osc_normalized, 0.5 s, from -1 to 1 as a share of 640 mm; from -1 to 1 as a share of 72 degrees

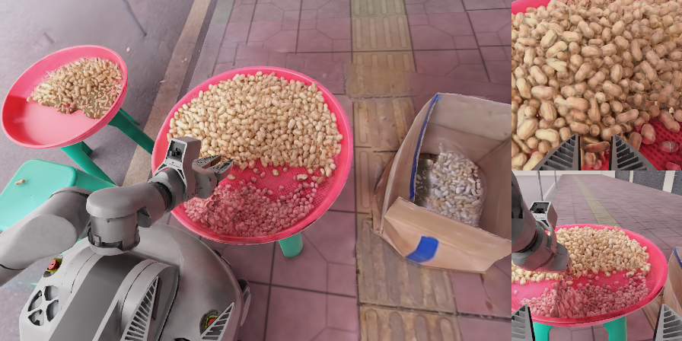R 352 -261 615, 92 -1 -38, 0 -100 1, 119. L 661 -164 474, 71 -8 -70, -11 -99 0, 29. Camera 385 -423 1054, 41 25 -88, 28 -95 -14

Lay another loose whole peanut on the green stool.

[0.000, 0.000, 0.000, 0.000, 0.000, 0.000, -0.99, 0.003, 0.000, -0.003, 0.000, 0.000, 0.000, 0.65]
